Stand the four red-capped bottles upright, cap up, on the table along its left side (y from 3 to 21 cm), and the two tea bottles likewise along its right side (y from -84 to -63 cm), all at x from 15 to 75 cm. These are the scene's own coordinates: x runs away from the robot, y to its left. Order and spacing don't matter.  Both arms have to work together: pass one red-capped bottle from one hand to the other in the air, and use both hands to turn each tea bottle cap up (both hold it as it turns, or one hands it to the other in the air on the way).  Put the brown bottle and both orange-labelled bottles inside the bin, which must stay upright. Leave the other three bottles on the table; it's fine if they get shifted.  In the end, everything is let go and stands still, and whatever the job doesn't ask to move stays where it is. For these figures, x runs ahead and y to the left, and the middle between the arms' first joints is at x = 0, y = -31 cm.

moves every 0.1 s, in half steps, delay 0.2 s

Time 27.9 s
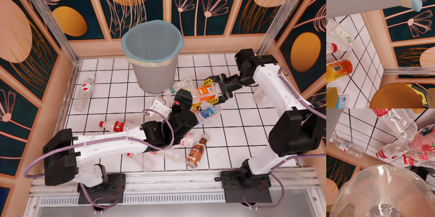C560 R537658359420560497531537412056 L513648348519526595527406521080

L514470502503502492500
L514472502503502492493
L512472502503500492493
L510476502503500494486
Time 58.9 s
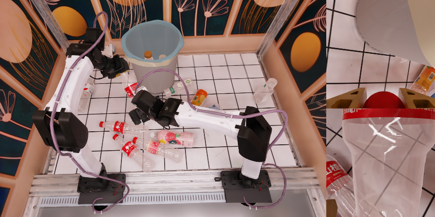C560 R473673349456575550578504563087 L454651385539581543585450517028

R639502528441544492500 L362380487585494523490
R659504554436562493500 L354398475585492537490
R663510558434572493500 L349416468582488544490
R665532558435578491500 L347444456572484553490
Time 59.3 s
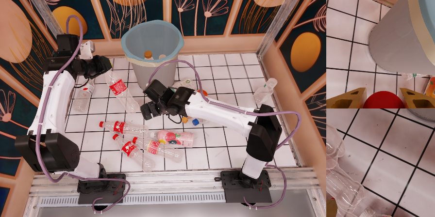C560 R489674352467586538587512548087 L435640381531567567587451509028

R665558558431582488500 L347458446565480560490
R659582554431584486500 L358484431554478564490
R654584551435584487500 L367500423544476564490
R633572543449576487500 L384520419531474558490
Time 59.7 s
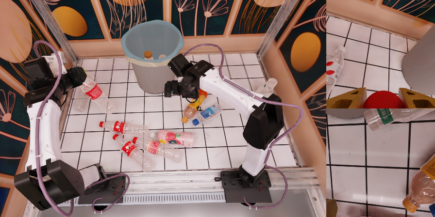C560 R515677370482596524598518503087 L410639370508550586594467510028

R615562538457568489500 L396530421522474552490
R582548520467550488500 L423522438515480543490
R556538507475536490500 L443514454512486535490
R527520486481520493500 L469488479511494528490
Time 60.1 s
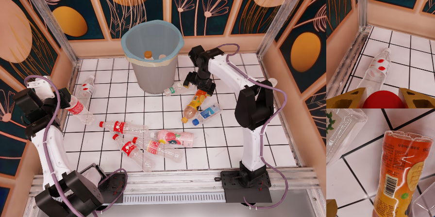C560 R537690384494600507591508460087 L392650355484543589596486524028

R514506476485510495500 L483474491512498522490
R511498473489506496500 L490466498511500520490
R509496473489504496500 L492470499511500516490
R509498473489504496500 L492474499508500514490
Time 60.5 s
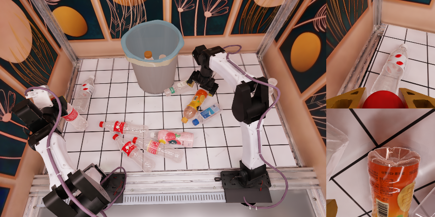C560 R541694387497600503587504451087 L388654351477541588596493528028

R510498475489504496500 L494478497508500514490
R508498479490502496500 L494480497506500511490
R505498485494502499500 L496486497505500507490
R502500490 L496494499
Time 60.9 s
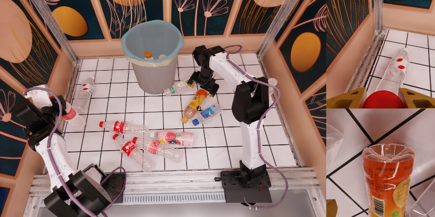C560 R541694385498600500586502450087 L387651351476537590596496528028

R501500496
hold
L500504500
L500504500
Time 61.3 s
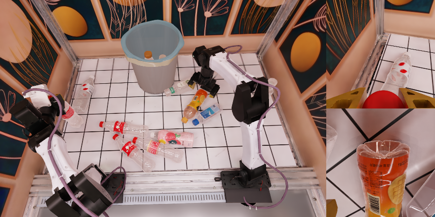C560 R542694384498600498586501449087 L387650351475535590596498528028

L500504500
L500504500
hold
hold
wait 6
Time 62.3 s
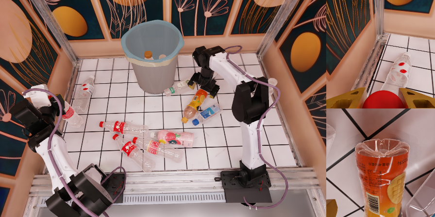C560 R542694384498600497586500449087 L387650351475535590596498527028

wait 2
R494522509506500501500 L498506500
R491544517510500504500 L498508502502500500490
R491564515510502504500 L496514499
R491568519509502506500 L492516499
R490558521509502506500 L492510501
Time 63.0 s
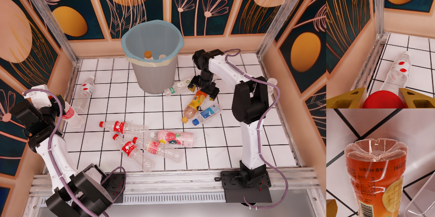C560 R543700382499600495586498449087 L387651350475535590596498528028

R490552521508502503500 L491504503504500503490
R491538519508502503500 L495500503
R493530517 L495496503
R494524513 L495496503
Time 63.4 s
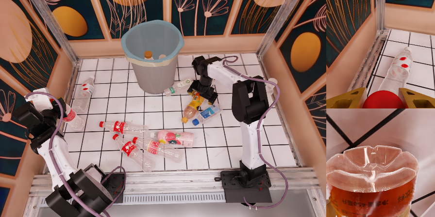C560 R542707382498600496586500449087 L386654350475536590596497528028

R494520513 L495494503
R494518511 L497494504
R496520510 L497494504
R497520506500500500493 L497496504
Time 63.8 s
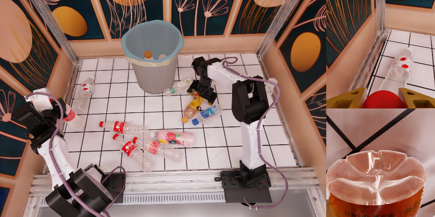C560 R542708383497600498586501448087 L386655350475536590596497528028

R499518504498500500493 L498496502
R500514500498500500486 L500498500500500502539
R500506500498500500486 L500496498500500502539
R500500498500500500486 L500498498500500502524
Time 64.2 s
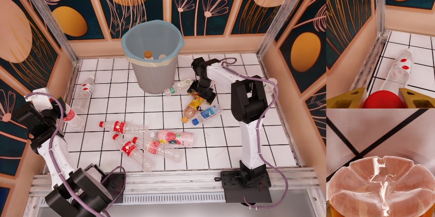C560 R542710384497600499585502448078 L386654350475535590596497528035

R503498496498500498486
R503482494498500498486 L502500498498500500500
R503464492498500498486 L503504496
R499432494500500502486 L508490489
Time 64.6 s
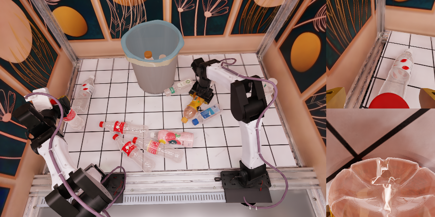C560 R542711383497600498585502448058 L386654350475535590596497528066

R497402495501500504486 L514478480498502500500
R481384493502504514493 L520464467
R468378482500508524493 L526450456496504497500
R455380466496512534493 L529432450
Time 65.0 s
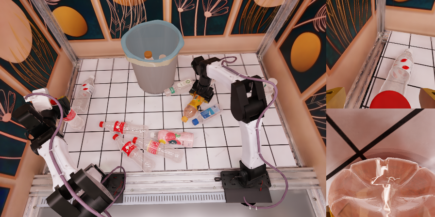C560 R541707384497600498585501448056 L386653349474535590596497528066

R444380460495516542490 L531422447496506499500
R434384456492518547490 L563428462495524507500
R425390453487518551490 L595438478492540513500
R420398446483518554490 L638454499491566519500
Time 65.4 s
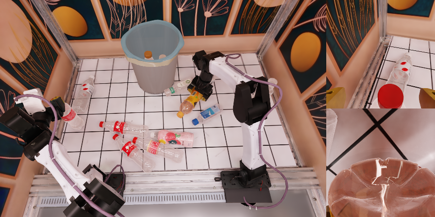C560 R535697381483598495581512442056 L388642342473532591596500528066

R417402441479516553490 L663462509492582523500
R414404435474516554490 L691472512496600524500
R414406433473514554490 L702476508500608524500
R414408433471512554490 L705480498508614522506
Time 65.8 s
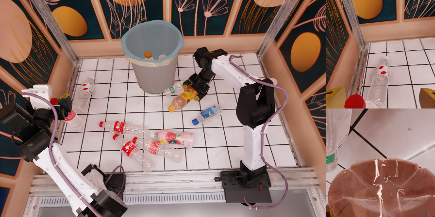C560 R525689377460591491570524433056 L405634343498532595599512498066

R415408439473512554490 L706482493513618518506
R416406443473510554490 L698488483516618513500
R420404446473508552490 L690490478519618509500
R427406451476506547490 L676488469523610506500
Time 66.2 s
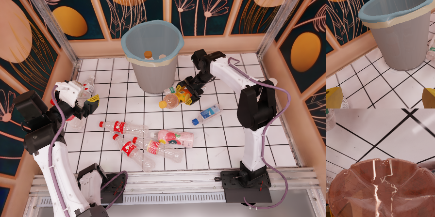C560 R514683368441578480559525423056 L436631345548529583579527444071

R435410452477504543490 L666482465528604503500
R450418459482502535490 L649480471532586501500
R461424465487500530490 L636474476535574500500
R474432475496500524490 L608478484527546498500
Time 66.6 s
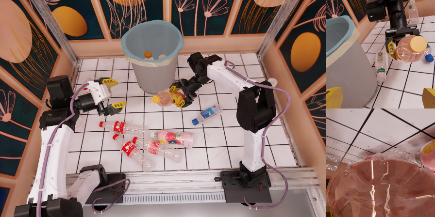C560 R504678362428564472551521417056 L463634343586526544535533412071

R483436481501500518490 L586486494513526496500
R487440484505498517490 L561492498505510497500
R489442484506498515490 L546510506492500499500
R491444484506496513490 L527520511486496502500
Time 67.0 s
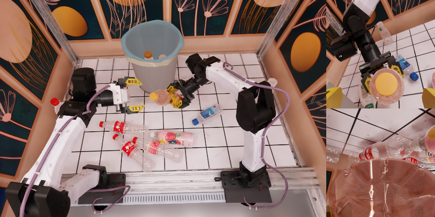C560 R501676360424558469549518415056 L481632340596521521509545411071

R491444484506496513490 L514518511486494502500
R492450486506496511490 L505514509487492502500
R495464491505498509490 L503514505489494502500
R499484496 L504516503489496504500
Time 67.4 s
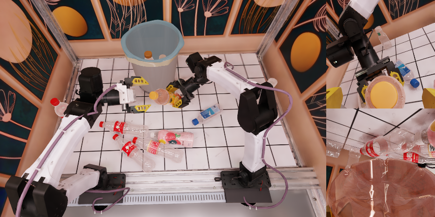C560 R500672359423556470548521415056 L485632341596520519509545411071

L504514501489496504500
R500506502 L502514498489496504500
R502506502 L502512498489496502500
R502506502 L500512498489498502500
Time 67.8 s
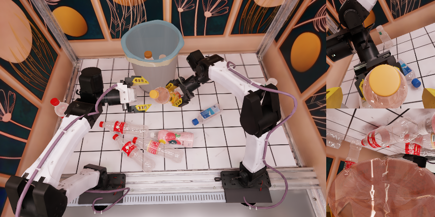C560 R500668358421553470548525416056 L485632341596520521510545411071

R500506502 L498508498494500501500
R502506502 L498506498
R500506502
R500506502
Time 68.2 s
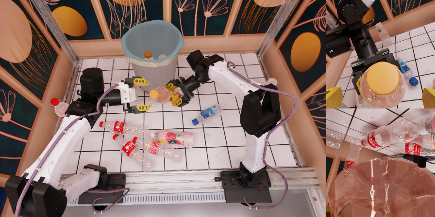C560 R500668358421553470548525416056 L486633341595522521510542410071

R500506502
R500506500
R500506502
R500506500
R500504500
R500504500
R502504502
R500504502
R500504500
R500504500
R502504500
R500504500
R500504500 L518494501
R500504500 L534488504
R502504502 L544492505500500500500
R500504500 L542492513500496500500
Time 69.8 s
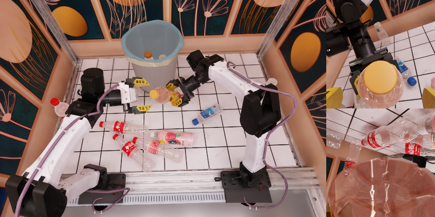C560 R500668358421553470548525416056 L487634340596522519509540409071

R500504500 L523486520502490498500
R500504500 L508482522504488499500
R500504500 L500480522506488499500
R500504500 L501480518506490499500
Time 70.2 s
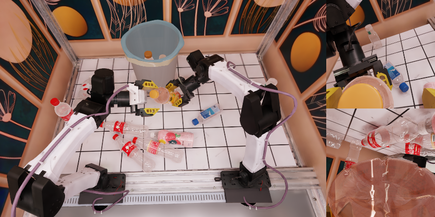C560 R500668358421553470548525416056 L493636339596524515505537407071

L501480516508492499493
L501480516506492499493
L500480514506494499486
L500480510507496497486
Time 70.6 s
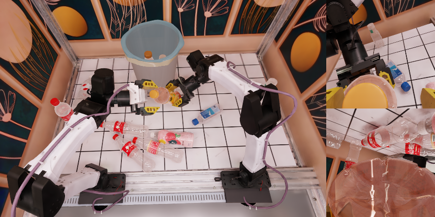C560 R500668358421553470548524416056 L493636340596524517507537407067

L501482506507498497486
L501488504504498499486
L500492500502500500486
L500494500502500500486
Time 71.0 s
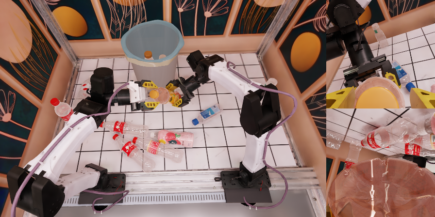C560 R500668358421554470548524416056 L493634342595523519509539408046

L500500498500500500486
L500504498498500500486
L500504498498500500486
L500506498500500500493
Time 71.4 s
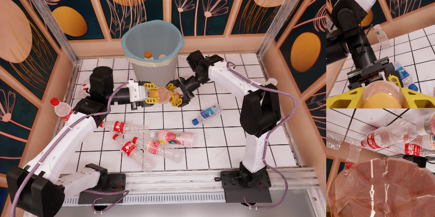C560 R500668358421554470548523415056 L493633342595522520510540409029

L500504498500500500493
R502500500500500500533 L500504498500500500493
R502498502500500500533 L500506498
R502498498500498500521 L498504498
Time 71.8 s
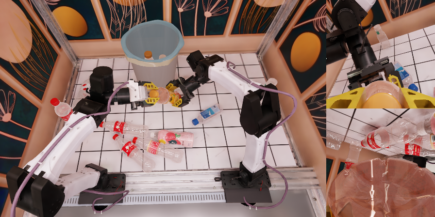C560 R500668358421554470548523415062 L493633342595522520510540409029

R504498499 L498506498
R514492500498498500500 L493506493
R524484500 L490506490500502500490
R541470511 L480514488498500500490
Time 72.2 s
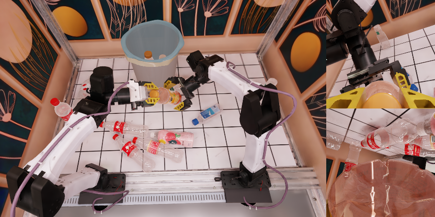C560 R500669358421554470548524416088 L493633342595522520510540409029

R552454519502498500500 L474520487496500501490
R567452548517498505500 L468498499488492500490
R577458560529494509500 L470470507482486497490
R580478568545486510500 L475430516477480492490
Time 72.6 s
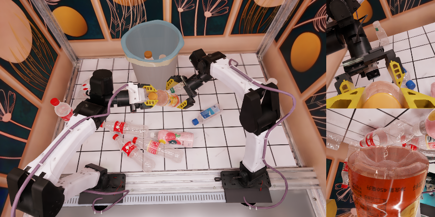C560 R504666360422554470549524416088 L491636342595524522512538408029

R579492572557478510500 L480392525477476490490
R570504567570466508495 L481362537480470486490
R563510561580456506495 L482360544476466484490
R552516553589444503495 L481374554472464483490
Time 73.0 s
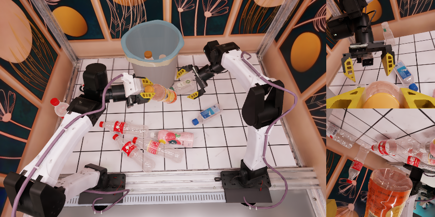C560 R515664373420556479551544426087 L489626345594522528521531407029

R547520549595436500500 L481386564468462482490
R541524546600426499500 L480394572470460483490
R537528543600420497500 L477400577473456481490
R536530541602414497500 L473416585474454483490
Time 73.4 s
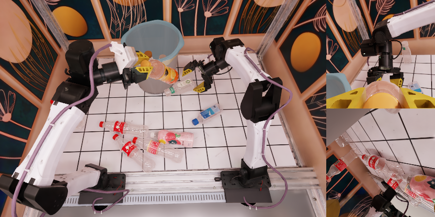C560 R522669381423562483563569465082 L488601352590514541537524410029

R536532539602410495500 L470432592474450485490
R534532538600404495500 L466460606473448489490
R534530540601402493500 L464484614473444493490
R532530540599398492500 L466516618470444499490
